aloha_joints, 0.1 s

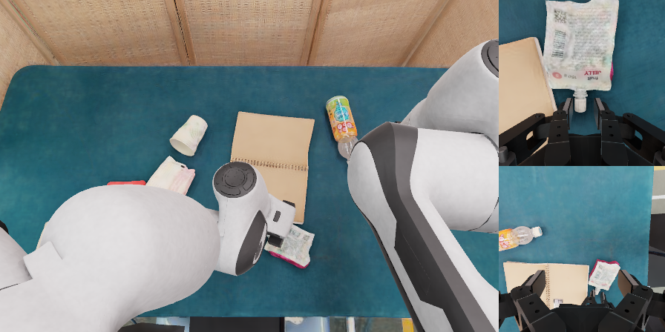R joints -6 -30 7 -148 4 119 44, 380 -235 294, 0 0 -100, -100 0 0, 85. L joints -30 14 -12 -151 -30 167 51, 323 -31 32, -6 -17 -98, -96 30 1, 27. Camera 169 -10 868, 36 2 -93, 8 -100 1
[-0.515, 0.239, -0.204, -2.636, -0.532, 2.907, 0.892, 0.32, -0.105, -0.518, 0.129, -2.588, 0.072, 2.070, 0.768, 1.00]

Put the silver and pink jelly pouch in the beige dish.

[-0.511, 0.256, -0.207, -2.628, -0.532, 2.914, 0.908, 0.32, -0.105, -0.518, 0.129, -2.588, 0.072, 2.070, 0.768, 1.00]
